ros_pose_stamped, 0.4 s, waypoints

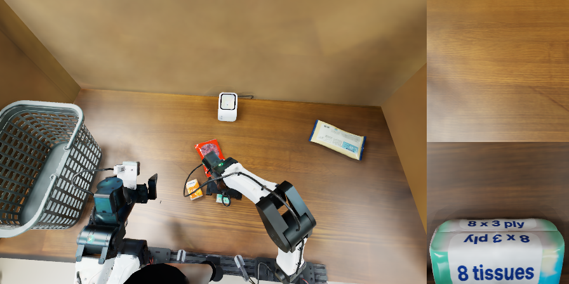R 255 -26 21, -1 -1 -100, -7 -100 1, 93. L 231 258 221, 82 3 -58, 3 -100 -1, 106. Camera 16 -3 900, 47 4 -88, 8 -100 0
right_pose: {position: {x: 0.2549, y: -0.0258, z: 0.0214}, orientation: {x: 0.999, y: -0.036, z: -0.006, w: 0.007}}
right_gripper: {position: 0.0934}
left_pose: {position: {x: 0.2314, y: 0.2578, z: 0.2208}, orientation: {x: -0.888, y: -0.014, z: -0.459, w: 0.011}}
left_gripper: {position: 0.1055}

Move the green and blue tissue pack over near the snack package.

right_pose: {position: {x: 0.2559, y: -0.0251, z: 0.0220}, orientation: {x: 0.999, y: -0.036, z: -0.006, w: 0.007}}
right_gripper: {position: 0.0300}
left_pose: {position: {x: 0.2314, y: 0.2580, z: 0.2207}, orientation: {x: -0.888, y: -0.013, z: -0.459, w: 0.011}}
left_gripper: {position: 0.1070}
